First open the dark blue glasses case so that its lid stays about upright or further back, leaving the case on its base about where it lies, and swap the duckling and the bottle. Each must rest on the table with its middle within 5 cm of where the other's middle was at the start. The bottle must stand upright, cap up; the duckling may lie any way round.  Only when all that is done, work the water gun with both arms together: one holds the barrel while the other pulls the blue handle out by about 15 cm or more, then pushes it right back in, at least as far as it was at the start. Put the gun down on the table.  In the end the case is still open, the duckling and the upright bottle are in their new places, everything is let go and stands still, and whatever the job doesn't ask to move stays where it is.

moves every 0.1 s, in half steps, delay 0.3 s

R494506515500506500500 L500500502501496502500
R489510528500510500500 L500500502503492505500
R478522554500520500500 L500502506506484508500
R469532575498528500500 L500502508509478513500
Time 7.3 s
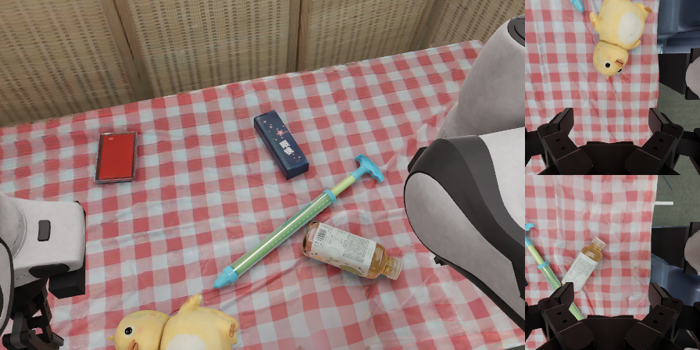C559 R556647315500600496523496403085e582557205 L436646289500600497520497402085e461558175

R463540590496534499500 L498504508511474515500
R459546597496536499500 L495508505511472515500
R458546601494536499500 L493510502510472517500
R458546601494536499500 L491510502512470518500
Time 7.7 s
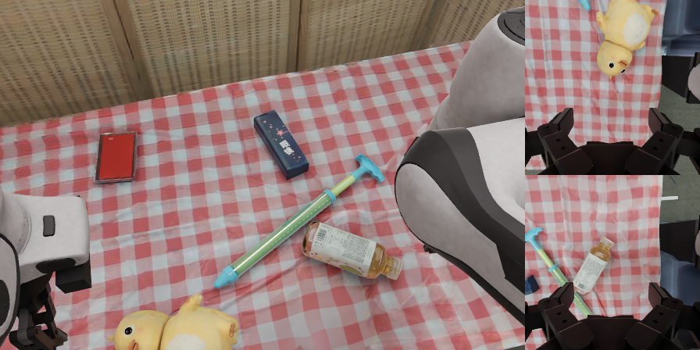C559 R553649323500600498512498401085e580555211 L437645290497600499528500404085e462559174

R467538582496530501500 L492510500511476515500
R467538582496530501500 L490510499511476515500
R466538584498532501500 L489510501510474517500
R462538591498534500500 L489510503512472519500
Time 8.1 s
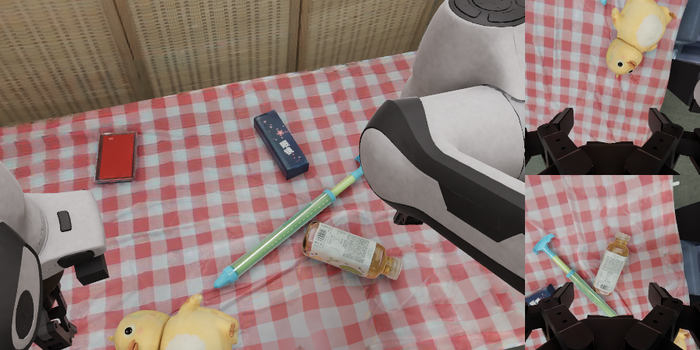C559 R548654335500600498496498400085e576551226 L437645292491600503540506408085e465560173

R466534578498528500500 L489508501508476517500
R465538582496528499500 L489508501510476517500
R466540586496530499500 L487508501511474515500
R464542594498534500500 L487508503512472518500
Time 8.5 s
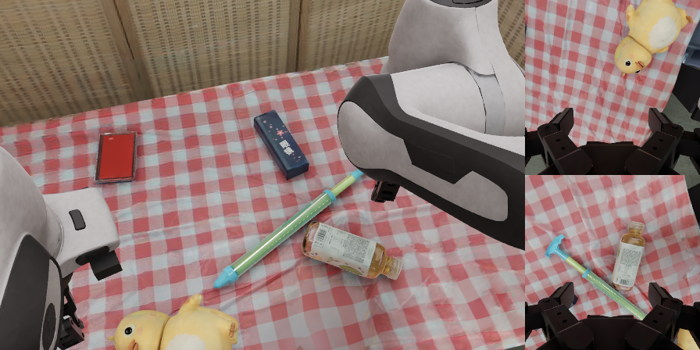C559 R543658346499600498481498402085e572550239 L437646293485599506549513414085e468561172

R471538581498528500500 L487510501509478515500
R472542584499528498500 L487508501510478517500
R471542588499530498500 L487508503510476517500
R467544597499532496500 L488508505512472518500
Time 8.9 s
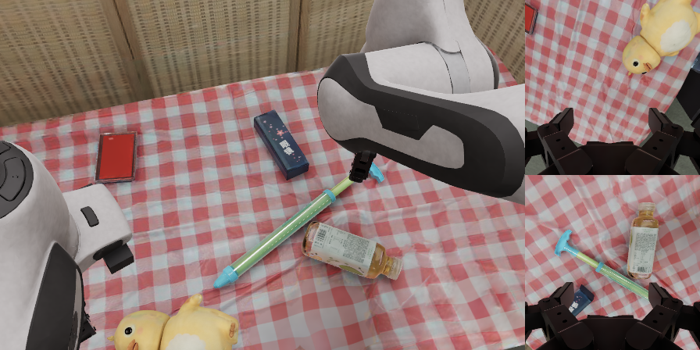C559 R538662356498600498467498406085e570552251 L437646293478597508558519421085e472562172

R471538581499526498500 L489508503511476515500
R468542585499526498500 L487508503511476515500
R467544589499530498500 L487508503510474517500
R463544596501532496500 L486508505512472518500
